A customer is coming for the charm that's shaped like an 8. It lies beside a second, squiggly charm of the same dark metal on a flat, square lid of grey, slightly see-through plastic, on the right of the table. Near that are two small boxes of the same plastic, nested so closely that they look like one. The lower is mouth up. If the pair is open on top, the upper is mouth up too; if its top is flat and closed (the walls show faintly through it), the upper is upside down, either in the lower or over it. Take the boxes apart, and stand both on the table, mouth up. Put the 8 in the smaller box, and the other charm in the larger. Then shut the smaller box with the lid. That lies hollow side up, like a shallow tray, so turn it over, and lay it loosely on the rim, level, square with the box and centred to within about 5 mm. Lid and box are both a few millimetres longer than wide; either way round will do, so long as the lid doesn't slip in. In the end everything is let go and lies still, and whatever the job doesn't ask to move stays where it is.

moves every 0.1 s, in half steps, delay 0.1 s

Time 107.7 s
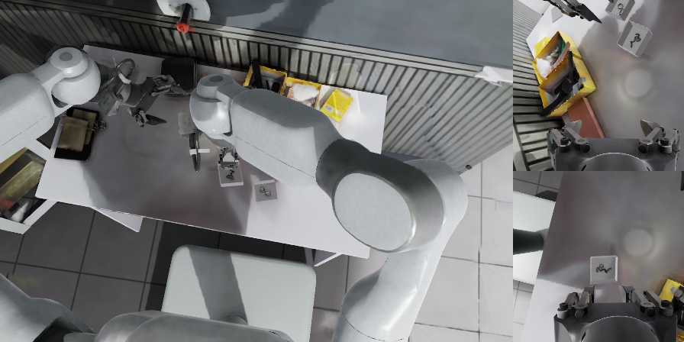C574 R488748328496600501494499600038e546622275 L454746360552584516437551441088e359656283

R818530593502584502500e644528469
R710526544500554502500e594522477
R709536510498552500500e588526471
R728546488496558500500e592530465
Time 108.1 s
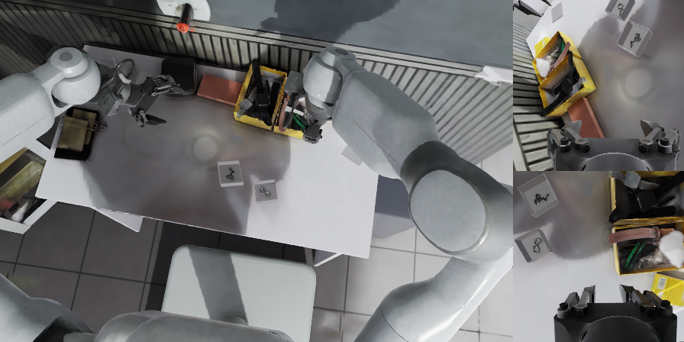C574 R531752341496600504534498594038e563625271 L454746360552584516437551441088e359656283

R715546479496552498500e582530467
R589524481496522500500e537514485
R516504497
hold
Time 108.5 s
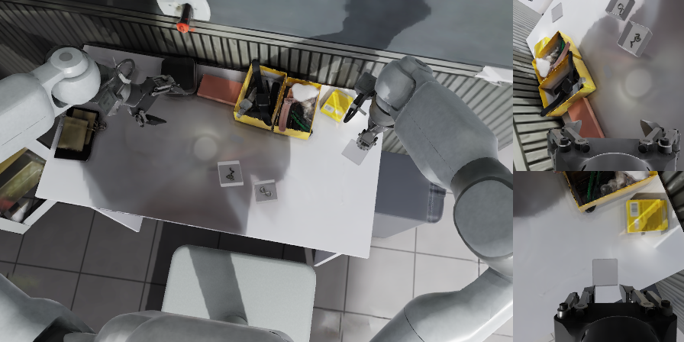C574 R561759338497600502557500582038e575629266 L454746360552584516437551441088e359656283

hold
hold
R500538502e505520514
R500604502e505556538
R497626492e505566542
